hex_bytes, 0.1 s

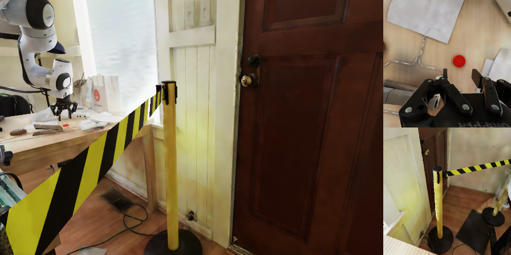R -750 276 1163, -28 93 25, 62 -2 78, 54. Camera 329, 0 28 96, 100 1 0

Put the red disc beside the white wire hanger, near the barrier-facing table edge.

818800817800800800641
